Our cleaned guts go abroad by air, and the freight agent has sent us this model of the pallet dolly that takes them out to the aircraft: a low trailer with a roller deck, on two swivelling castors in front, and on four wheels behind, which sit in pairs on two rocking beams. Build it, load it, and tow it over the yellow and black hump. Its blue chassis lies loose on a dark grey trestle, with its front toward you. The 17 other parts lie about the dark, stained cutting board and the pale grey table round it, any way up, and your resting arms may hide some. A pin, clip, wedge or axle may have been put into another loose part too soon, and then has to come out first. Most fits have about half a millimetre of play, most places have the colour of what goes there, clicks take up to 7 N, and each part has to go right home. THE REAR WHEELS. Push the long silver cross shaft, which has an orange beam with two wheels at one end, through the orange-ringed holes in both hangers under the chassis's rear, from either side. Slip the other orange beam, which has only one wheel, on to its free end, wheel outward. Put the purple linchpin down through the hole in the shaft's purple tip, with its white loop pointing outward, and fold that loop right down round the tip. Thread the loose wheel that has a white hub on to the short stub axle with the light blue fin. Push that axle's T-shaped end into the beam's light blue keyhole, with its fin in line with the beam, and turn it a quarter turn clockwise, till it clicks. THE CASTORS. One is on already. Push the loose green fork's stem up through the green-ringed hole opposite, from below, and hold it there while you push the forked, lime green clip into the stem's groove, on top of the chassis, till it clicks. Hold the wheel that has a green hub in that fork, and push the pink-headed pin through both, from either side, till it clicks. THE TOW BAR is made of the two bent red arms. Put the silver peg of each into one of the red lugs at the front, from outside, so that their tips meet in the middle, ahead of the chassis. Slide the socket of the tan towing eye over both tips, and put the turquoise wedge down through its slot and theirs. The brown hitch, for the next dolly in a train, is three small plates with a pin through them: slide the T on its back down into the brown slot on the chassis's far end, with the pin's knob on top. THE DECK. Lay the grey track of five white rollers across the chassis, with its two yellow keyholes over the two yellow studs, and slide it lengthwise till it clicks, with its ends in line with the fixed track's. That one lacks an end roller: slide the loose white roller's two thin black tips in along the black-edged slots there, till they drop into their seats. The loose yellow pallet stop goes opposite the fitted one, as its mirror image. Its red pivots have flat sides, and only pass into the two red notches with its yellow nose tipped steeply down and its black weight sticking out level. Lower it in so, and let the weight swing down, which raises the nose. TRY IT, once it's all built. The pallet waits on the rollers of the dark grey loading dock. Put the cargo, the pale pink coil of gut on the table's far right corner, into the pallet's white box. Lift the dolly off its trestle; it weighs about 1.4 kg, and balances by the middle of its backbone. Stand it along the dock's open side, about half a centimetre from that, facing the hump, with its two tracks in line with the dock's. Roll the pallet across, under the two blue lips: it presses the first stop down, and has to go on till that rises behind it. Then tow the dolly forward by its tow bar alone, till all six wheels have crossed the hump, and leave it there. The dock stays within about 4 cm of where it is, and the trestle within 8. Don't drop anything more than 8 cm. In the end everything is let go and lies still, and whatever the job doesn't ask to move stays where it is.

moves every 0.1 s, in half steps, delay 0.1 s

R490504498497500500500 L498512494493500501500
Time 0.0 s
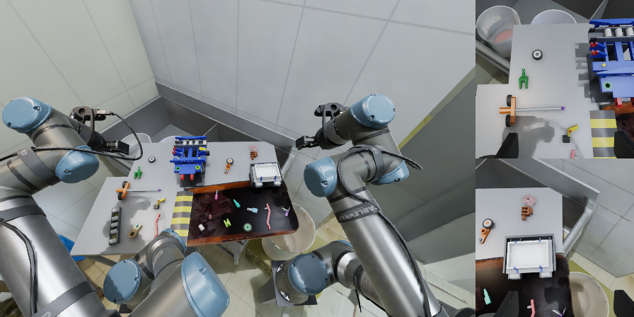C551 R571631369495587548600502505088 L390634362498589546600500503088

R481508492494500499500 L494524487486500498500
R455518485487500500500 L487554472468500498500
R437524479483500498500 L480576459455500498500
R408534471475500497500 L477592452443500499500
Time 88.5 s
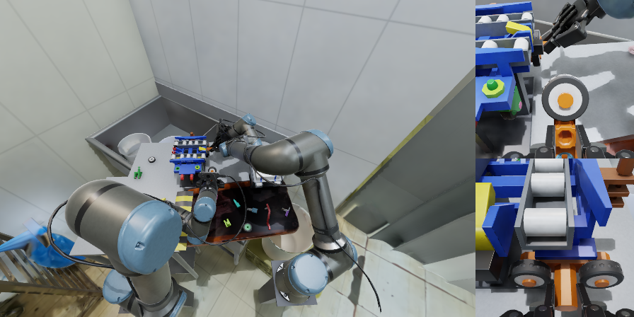C551 R463714441427568495493500600023 L471702383498558581600505499022

L482448507455520521490
L487460503466516515490
L474452513450522512490
L477472506458518505490
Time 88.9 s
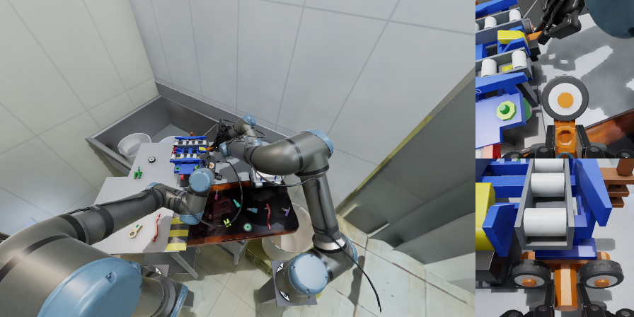C551 R462714441427568495493500600023 L467694384498580560597515483022

L462458513441526506490
L475472504457520504490
L450460517437528492490
L434464517423530477490
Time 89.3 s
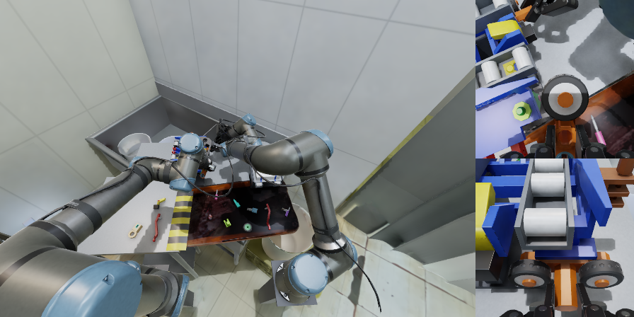C551 R462714441427568495493500600023 L462688385504595530593508464022

L403456532408534453490
L400466532413528439490
L386476540428512420490
L383482543437500412490
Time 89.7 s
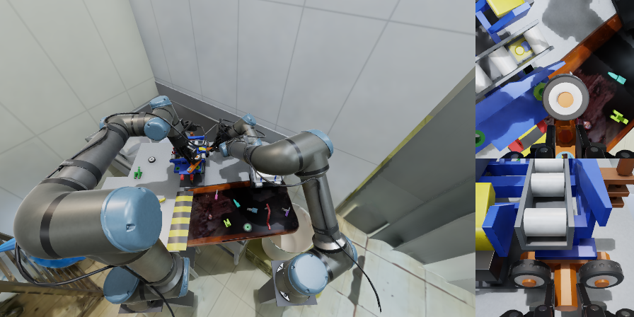C551 R462714441427568495493500600023 L446681390533592479581461457022

L374492547454480404490
L372498551462470402490
L370512556477452408490
L370520561485444414490
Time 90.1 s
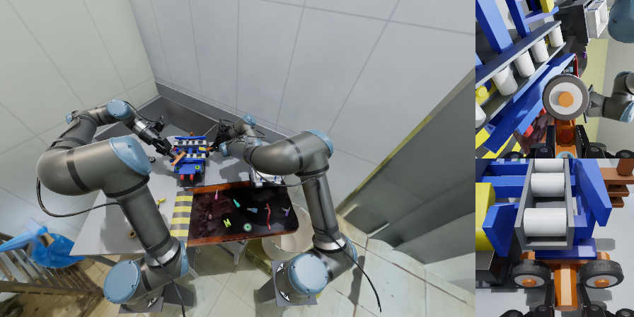C551 R462714441427568495493500600023 L423680399581547464544412484022

L375536565492438432490
L379546569493438444490
L399568576497456467490
L416582580499474483490
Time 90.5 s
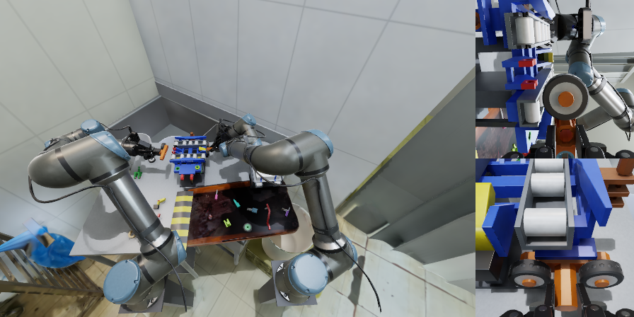C551 R462714441427568495493500600023 L401687411600506498505400498022

L462598590502494496490
L494600595
L527588591
L534574581
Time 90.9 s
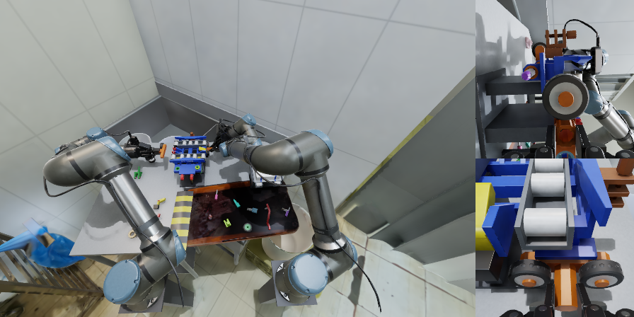C551 R462714441427568495493500600023 L395706430600501504501400498022

L529548556
L521532539
L510512515
L505506506
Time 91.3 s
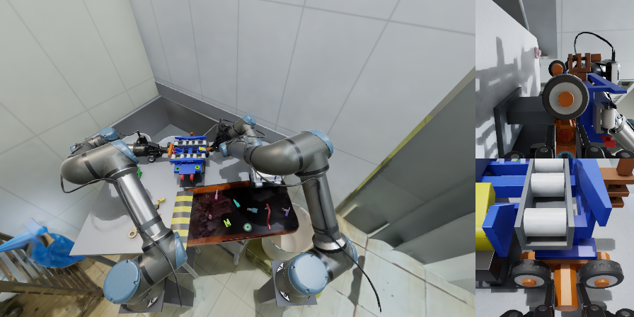C551 R462714441427568495493500600023 L399712437600501504501400498022

hold
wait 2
L504502502497500500490
L511506501
L512506503
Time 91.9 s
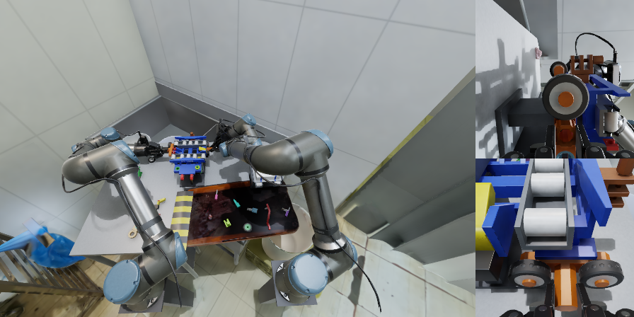C551 R462714441427568495493500600023 L400713438600501504501400499022

L510504500
L508500501
L510500500
L511498501
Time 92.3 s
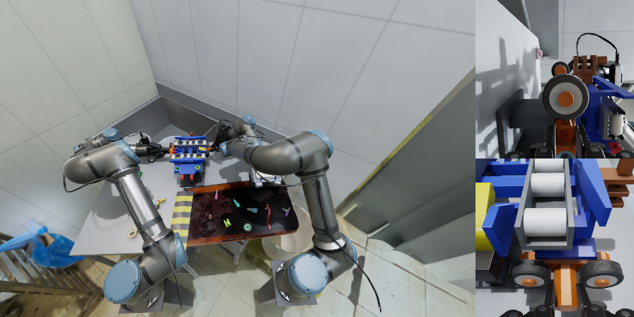C551 R462714441427568495493500600023 L402714438600501504501400500022

L511496501
L511496501
L511498501
L506498501
